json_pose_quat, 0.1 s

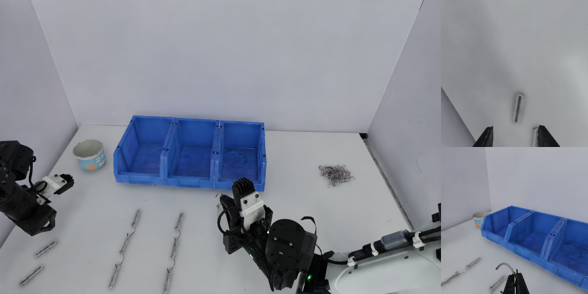R 264 -9 217, 83 56 -2, 56 -83 1, 3. L 285 428 101, 30 4 -95, -50 -85 -19, 42. Camera -133 0 706, 76 1 -65, 2 -100 2
{"right": {"position": [0.264, -0.009, 0.217], "rotation": [0.201, -0.680, -0.214, -0.671], "gripper": 0.003}, "left": {"position": [0.285, 0.428, 0.101], "rotation": [0.060, -0.951, 0.270, -0.140], "gripper": 0.042}}

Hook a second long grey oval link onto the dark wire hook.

{"right": {"rotation": [0.201, -0.681, -0.215, -0.670], "gripper": 0.002}, "left": {"position": [0.213, 0.450, 0.059], "rotation": [0.005, -0.961, 0.278, -0.005]}}
